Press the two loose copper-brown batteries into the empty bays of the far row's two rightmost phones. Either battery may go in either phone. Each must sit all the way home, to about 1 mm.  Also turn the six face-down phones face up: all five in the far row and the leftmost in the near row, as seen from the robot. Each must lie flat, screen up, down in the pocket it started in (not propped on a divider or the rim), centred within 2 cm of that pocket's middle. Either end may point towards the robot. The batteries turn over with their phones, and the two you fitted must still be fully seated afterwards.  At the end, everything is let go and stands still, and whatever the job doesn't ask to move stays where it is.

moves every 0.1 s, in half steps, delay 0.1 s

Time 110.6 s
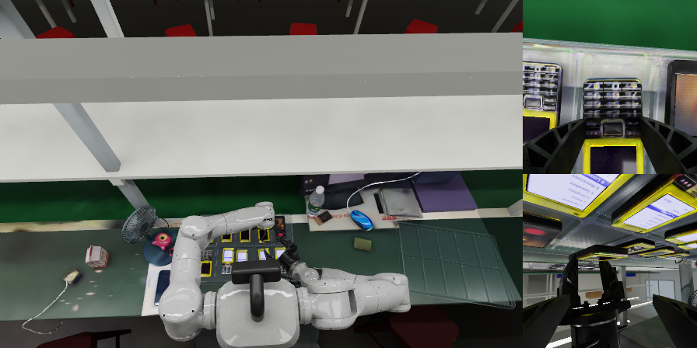C556 R514825368440534573422498437080e613756301 L505842397498597524600501506055e442747347

L505516512504510502490
L503514510502506500490
L503514506
L502516506
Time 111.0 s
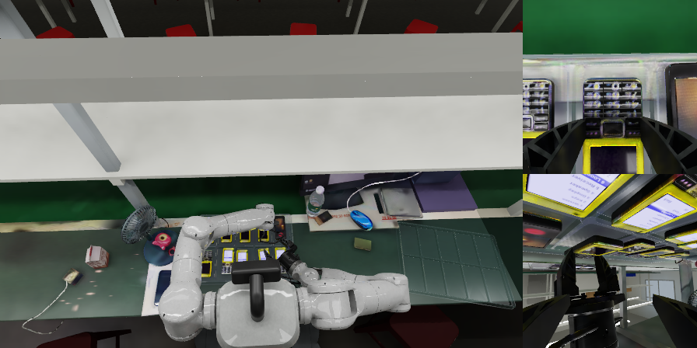C556 R514825368440534573422498437080e613756301 L505845399499597526600501501055e443747347

L502512504
L502510500
L502508500
L502506498500502500514
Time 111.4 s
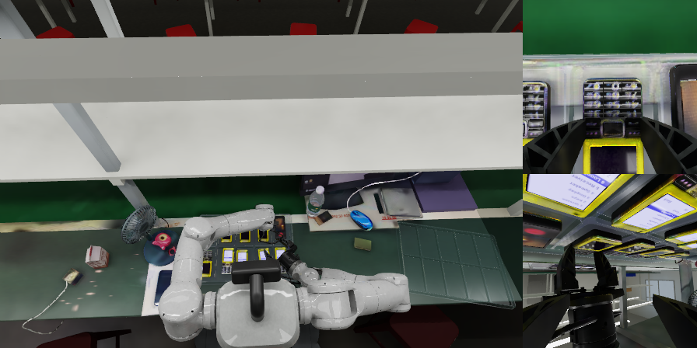C556 R514825368440534573422498437080e613756301 L505847399499597526600501501055e444748347

L502502500500502500506
hold
hold
hold
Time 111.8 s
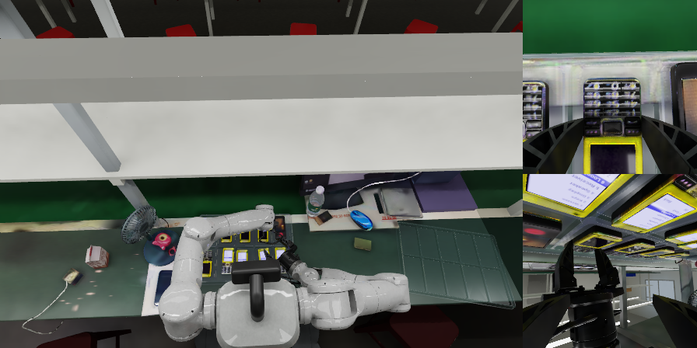C556 R514825368440534573422498437080e613756301 L505848399499597526600501501061e444748347

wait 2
L500490500
L500478500
L500468500
L500466504
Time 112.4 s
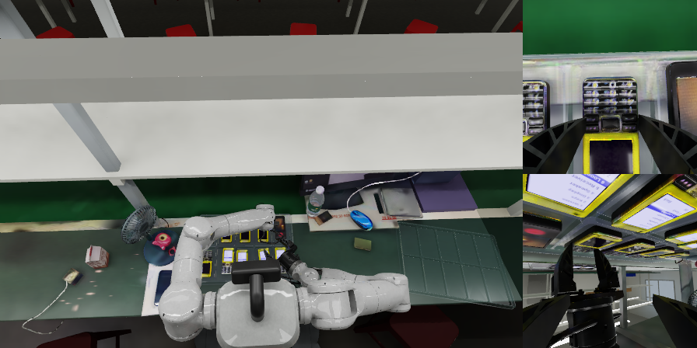C556 R514825368440534573422498437080e613756301 L505845399499597526600501500061e444747347

L500480504
L500492504
L498498500
hold
